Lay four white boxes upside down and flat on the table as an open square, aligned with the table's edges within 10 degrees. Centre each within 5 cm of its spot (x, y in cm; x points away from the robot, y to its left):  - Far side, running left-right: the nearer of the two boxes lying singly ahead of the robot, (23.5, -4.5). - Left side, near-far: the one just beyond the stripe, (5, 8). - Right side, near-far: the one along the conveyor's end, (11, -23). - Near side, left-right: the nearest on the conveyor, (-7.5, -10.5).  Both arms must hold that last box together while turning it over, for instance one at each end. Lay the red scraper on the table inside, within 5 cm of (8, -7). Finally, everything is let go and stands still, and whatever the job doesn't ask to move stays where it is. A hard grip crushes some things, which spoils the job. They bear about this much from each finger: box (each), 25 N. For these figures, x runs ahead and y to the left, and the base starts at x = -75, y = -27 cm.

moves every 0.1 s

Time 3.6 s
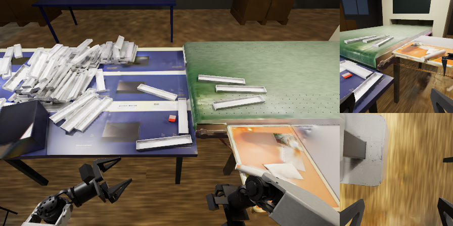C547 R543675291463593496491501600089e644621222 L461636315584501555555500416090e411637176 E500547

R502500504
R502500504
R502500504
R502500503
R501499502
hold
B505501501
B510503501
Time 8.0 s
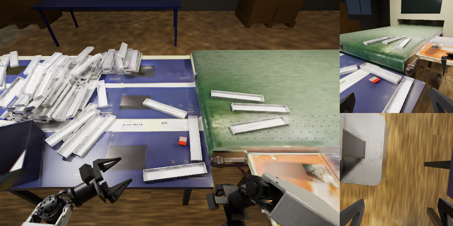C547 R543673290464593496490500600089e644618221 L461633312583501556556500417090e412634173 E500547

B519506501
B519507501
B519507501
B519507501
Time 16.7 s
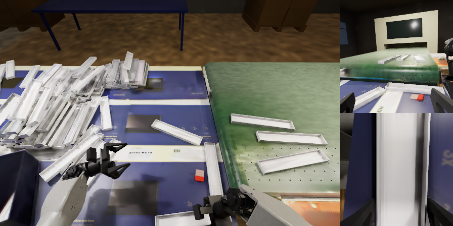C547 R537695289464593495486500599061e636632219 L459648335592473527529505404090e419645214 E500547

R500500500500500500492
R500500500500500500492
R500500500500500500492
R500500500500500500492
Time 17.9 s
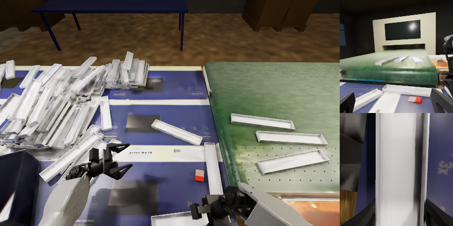C547 R534688289463593495486500599055e634632219 L461648335592472525528504404090e418645214 E500547

R493470519501500509500 L496499501
R490474521500499512500
R490476526500499515500
R490478529501500516500
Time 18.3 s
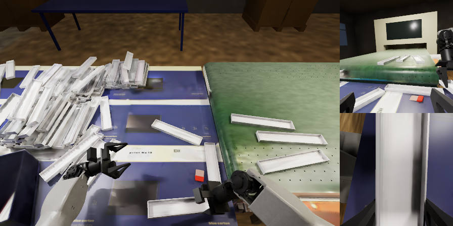C547 R531677298447584495485497599055e632634221 L460647335592472526529505404090e417645214 E500547

R491479530501500516500 L501500500500500499495
R489479528500500515500 L501499500500500499495e493496500
R489478529500500516500 L506493502501501499495e494497504
R489476531501500516500 L508488505502503499500
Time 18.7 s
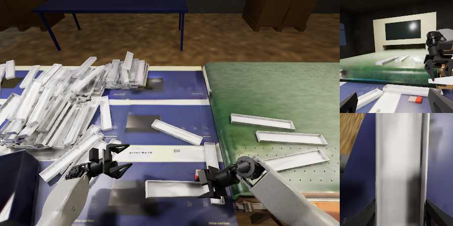C547 R526669309429570495486494599055e627637223 L462647335593472525528505404083e416644215 E500547

R490476532501500516500 L514478510503504496500
R490476531501500516500 L521472513504506494500
R490476531501500516500 L526471513504506493500
R489475531501499516500 L527471513503506493500
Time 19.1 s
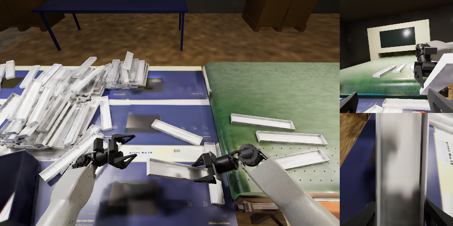C547 R523661321415552495488490599055e620640228 L469637340592465517521508403082e419645222 E500547

R489475532501499516500 L525470513503506494500e507499525
R489474532501500516500 L524470513504506494500e505497527
R490474532501500516500 L523470513504506494500
R490475531501500516500 L522470514504506494500
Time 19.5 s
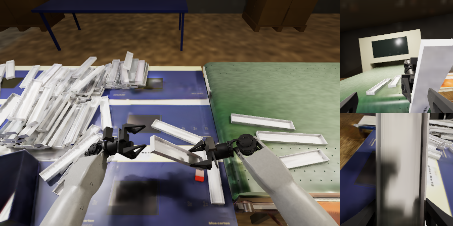C547 R519652333405532495490487599055e610643235 L478627344590458507513512402082e422644232 E500547

R489474532501500516500 L523470514504506494500
R489473532501499517500 L526471512504506494500
R490476528501499515500 L522477508502505495500e506496520
R492480523501500511500 L517484505501503497500e499496513
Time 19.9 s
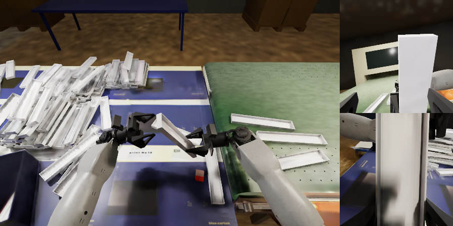C547 R515644344401511494492485599055e601645243 L488617347587451498506515401082e427644240 E500547

R495484517501500508500 L511490503
R496486514500500507500 L505491503
R498489512500500506500 L506494501
R497490510501500505500 L507496500
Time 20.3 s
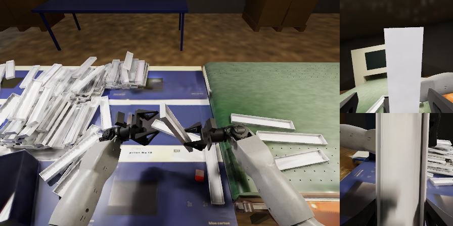C547 R514640348400503494494485599055e596645247 L490614348587452498506516401082e427643242 E500547

R497490508501500504500 L506497500
R498490508501499504500 L506497500e494497503
R499490508501499504500 L506497500e493496503
R499492508 L504496499
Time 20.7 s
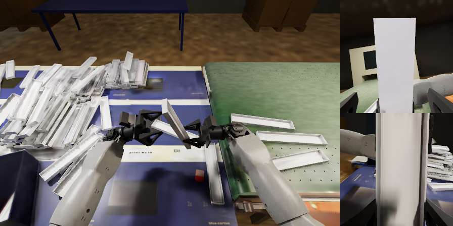C547 R513638351400498494494484599055e594644249 L494614348588452497505515401082e426643242 E500547

R499492505 L500496501
R500493504501500502500 L501496501
R500494503 L501497501
R500496502 L501498501
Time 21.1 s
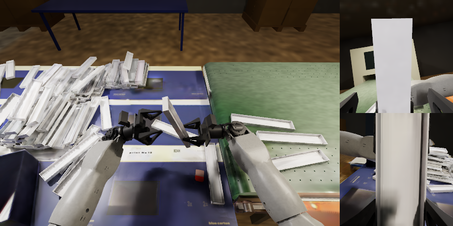C547 R513637352400496494495484598055e593644250 L493614348588452497505515401082e426643243 E500547

R500496501
R501496501
R500496501
R500497501
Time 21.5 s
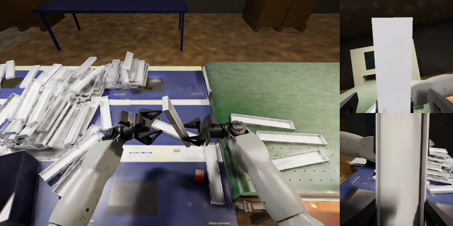C547 R512637352400496494495483598055e593644250 L493613348588452498506515401082e426643243 E500547

hold
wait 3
L504497499500501499500
L508494499
L516489499
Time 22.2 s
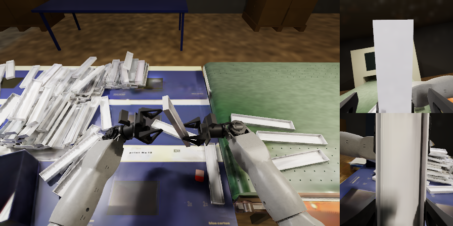C547 R513636352400496494495483598055e593644250 L494612349587451498506515401082e426643243 E500547

L523486497501501499500
L523487496
L520489498
L512494499500501501495
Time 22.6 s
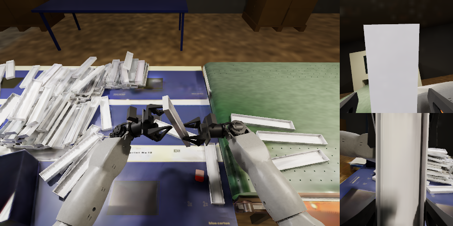C547 R513636352400496494495483598055e593644250 L502607348586450497505516401081e429643244 E500547

L507496499500501501495
L503498499500500500492
L502500500500500500492
L502501499500500500492
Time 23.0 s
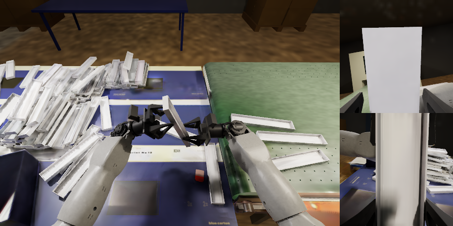C547 R513636352400496494495483598055e593644250 L503606348586450496505516401070e429643245 E500547

L502501499500500501492
L501502499500501501492
L501502499500501500492
L500501500500500500492
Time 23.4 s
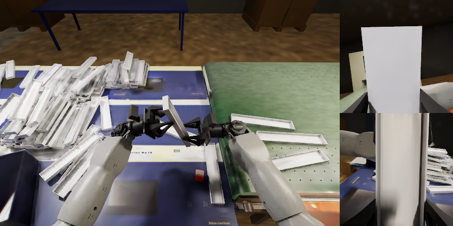C547 R513636352400496494495483598055e593644250 L503606348587450496505517402058e430643245 E500547

L501500500500500500492
L501500500500500500492
L500500500500500500495
L500500500500500500495
